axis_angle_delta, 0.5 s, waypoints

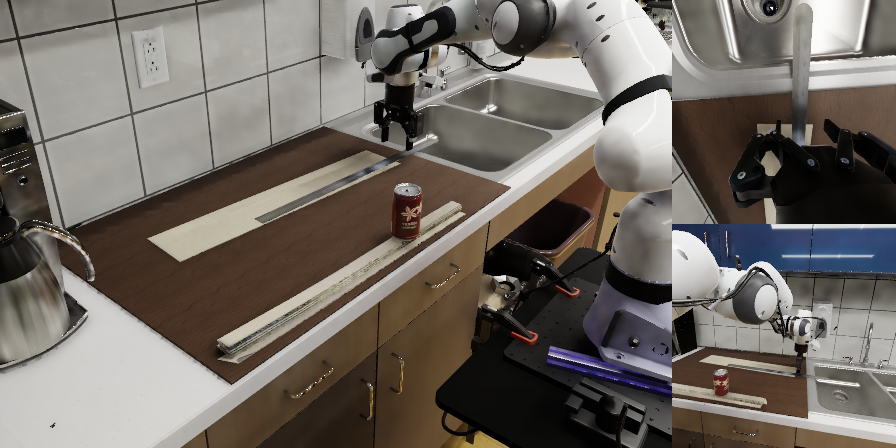R 699 -322 233, 1 1 -100, -100 7 -1, 76. Camera -171 959 881, 56 -67 -50, -77 -64 0

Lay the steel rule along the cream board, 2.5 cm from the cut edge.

position: 0.0 -0.1 -0.4; rotation: -0.72 0.58 -0.38 0.6; gripper: 7.6
